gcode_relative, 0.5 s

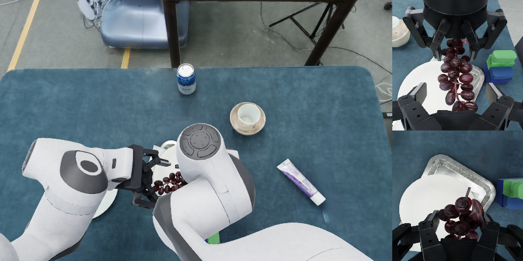R 406 -28 140, 0 0 -100, -100 -4 0, 57. L 399 58 170, 2 -71 -71, -100 -4 2, 85. Camera 250 -28 882, 38 2 -92, 2 -100 -1

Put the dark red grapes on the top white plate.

T1 G91 G1 X0.0 Y0.0 Z0.0 A0.0 B0.0 C0.0 S16.9
T2 G91 G1 X0.9 Y-20.6 Z-18.1 A0.0 B-0.4 C-0.3 S44.6
